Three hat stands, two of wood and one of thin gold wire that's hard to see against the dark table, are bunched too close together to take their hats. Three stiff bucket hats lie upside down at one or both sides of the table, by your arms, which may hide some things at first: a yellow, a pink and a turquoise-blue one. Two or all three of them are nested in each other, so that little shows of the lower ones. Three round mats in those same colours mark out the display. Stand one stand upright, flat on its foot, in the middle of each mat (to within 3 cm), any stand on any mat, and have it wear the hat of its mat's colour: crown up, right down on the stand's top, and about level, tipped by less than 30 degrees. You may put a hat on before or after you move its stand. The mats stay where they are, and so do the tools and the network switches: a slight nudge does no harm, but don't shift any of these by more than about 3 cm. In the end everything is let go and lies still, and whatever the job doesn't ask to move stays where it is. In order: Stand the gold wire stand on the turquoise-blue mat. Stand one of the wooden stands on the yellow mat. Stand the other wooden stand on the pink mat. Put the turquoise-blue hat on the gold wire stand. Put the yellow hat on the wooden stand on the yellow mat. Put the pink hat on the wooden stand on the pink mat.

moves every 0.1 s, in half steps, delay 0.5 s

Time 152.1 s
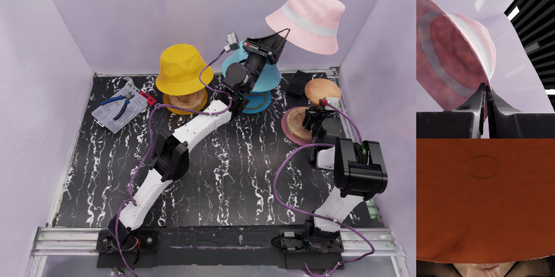C560 R595710406508512599600501492031 L550628415546448572463415462000

R498494503
R498496503
R498496503
R500496503
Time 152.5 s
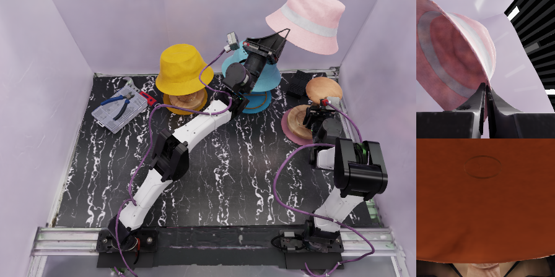C560 R596708407509509599600500491031 L550628415546448572463415462000

R500498503
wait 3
R500502503496498502490
R503504502492500501490
R502514501489498502490
R500524500488498503490
R501532498488498503490
R500540497488498503490
R501542498490498503490
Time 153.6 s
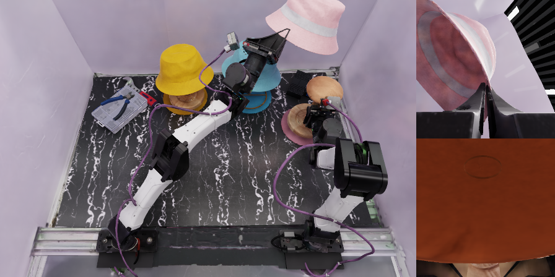C560 R596707407509507599600500491031 L550628415546448572463415462000

R501544498492498501490
R501548498492500501490
R501546498492500501490
R501540498493500502490
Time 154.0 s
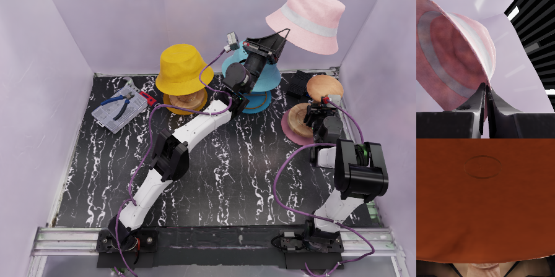C560 R596707407509509599600500491031 L550628415546448572463415462000

R500534497494498501490
R500532497
R500532497494498501490
R500534497493498502490
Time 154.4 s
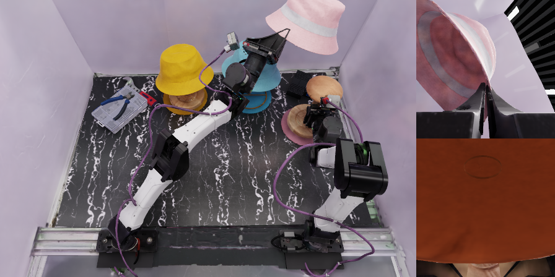C560 R596709407509511599600500491031 L550628415546448572463415462000

R499532494493498502490
R499524494
R499512494
R498506496
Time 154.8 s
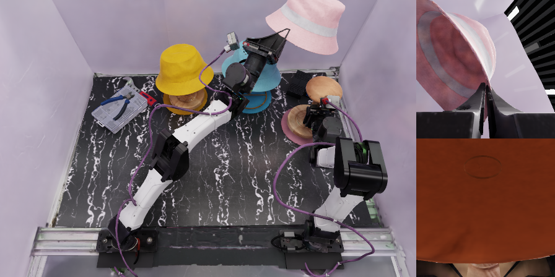C560 R596709408509510599600500491031 L550628415546448572463415462000

R496506495
R498508493
R499510494
R498508496
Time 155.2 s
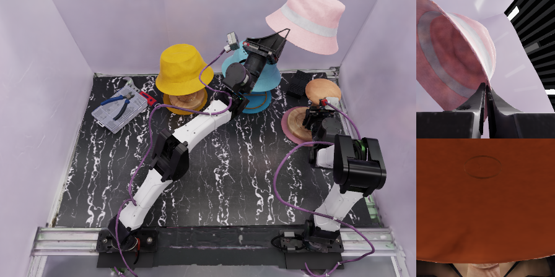C560 R597712408509512599600501490031 L550628415546448572463415462000

R500506497
R500506497
R500506497
R498506499
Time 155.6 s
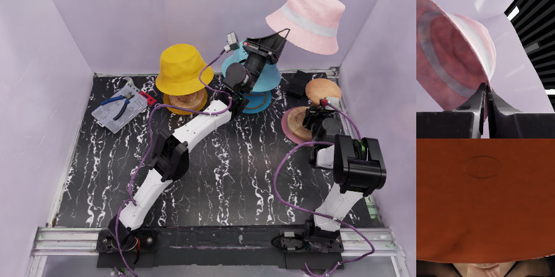C560 R596712408509512599600501491031 L550628415546448572463415462000

R500506500
R500506500497500500534
R500506500497500500534
R500506500497500500532
R499524494489500502500
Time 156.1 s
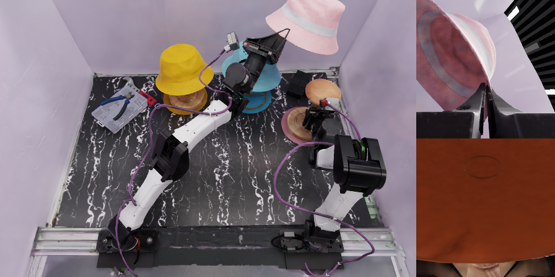C560 R596712407509512599600501491031 L550628415546448572463415462000

R498532479479500502500
R496532465473502503500
R492528443468500504500
R491530424462500505500
R490542416455500504500
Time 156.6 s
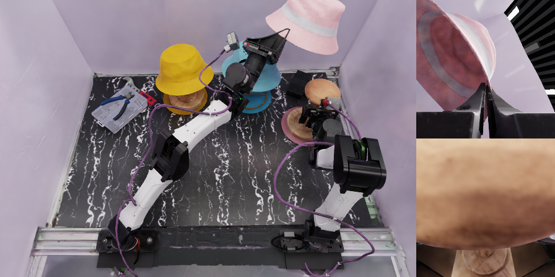C560 R596708408509506599600501491064 L550628415546448572463415462000

R492552413449500505500
R493554411446502506500
R494554406445502507500
R496544403446502506500
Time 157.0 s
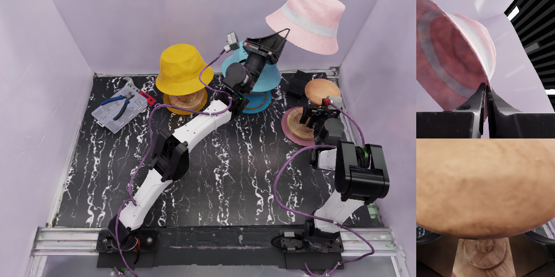C560 R596705404509508599600501491064 L550628415546448572463415462000

R497536402448502507500
R498548424454502506500
R497536429456502505500
R498520432459502505500
